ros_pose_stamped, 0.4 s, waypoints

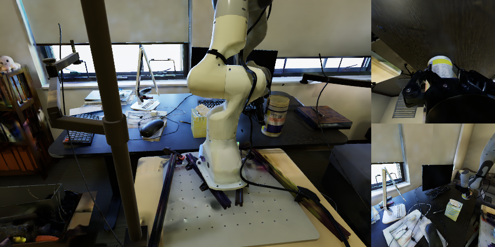R 337 -345 62, -18 -36 -92, 90 -45 0, 67. Camera -666 205 628, 87 -9 -48, -11 -99 0
pose: {position: {x: 0.3370, y: -0.3451, z: 0.0620}, orientation: {x: 0.832, y: 0.515, z: -0.172, w: 0.108}}
gripper: {position: 0.0675}

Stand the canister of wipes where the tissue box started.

pose: {position: {x: 0.3149, y: -0.4020, z: 0.0596}, orientation: {x: 0.824, y: 0.527, z: -0.175, w: 0.113}}
gripper: {position: 0.0678}
